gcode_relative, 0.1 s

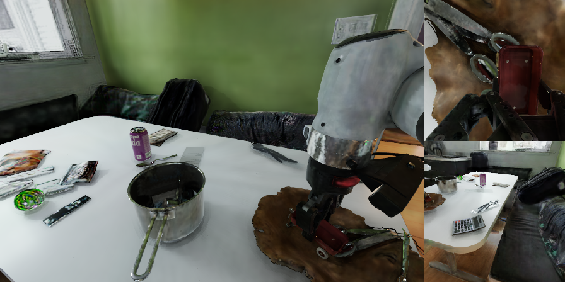R 408 175 49, 0 0 -100, 7 100 0, 51. Camera 319 506 384, 71 -56 -43, -63 -77 -3

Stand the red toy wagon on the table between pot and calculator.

G91 G1 X0.2 Y-0.2 Z14.8 A0.0 B-0.1 C-0.1 S10.9
